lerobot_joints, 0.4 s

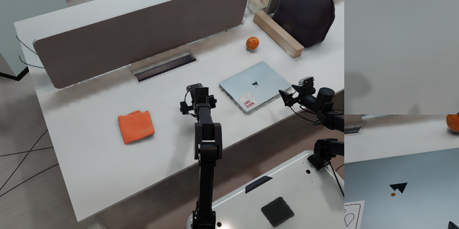R joints -20 53 13 26 -23 2, 316 -349 149, 97 5 -25, 2 -99 -13, 88. L joints -30 120 86 -9 -4 -13, 496 34 68, 63 -30 -71, -30 -94 13, 88. Camera -157 526 1115, 51 -28 -82, -47 -88 1
{"right_j1.pos": -20.1, "right_j2.pos": 53.2, "right_j3.pos": 13.3, "right_j4.pos": 25.7, "right_j5.pos": -23.0, "right_j6.pos": 1.7, "right_grip.pos": 100, "left_j1.pos": -29.6, "left_j2.pos": 120.3, "left_j3.pos": 86.1, "left_j4.pos": -9.3, "left_j5.pos": -3.8, "left_j6.pos": -12.5, "left_grip.pos": 100}

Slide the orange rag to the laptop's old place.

{"right_j1.pos": -24.0, "right_j2.pos": 70.6, "right_j3.pos": 27.0, "right_j4.pos": 21.2, "right_j5.pos": -29.4, "right_j6.pos": -3.0, "right_grip.pos": 100, "left_j1.pos": -23.7, "left_j2.pos": 117.1, "left_j3.pos": 84.1, "left_j4.pos": -12.3, "left_j5.pos": -0.5, "left_j6.pos": -7.2, "left_grip.pos": 100}
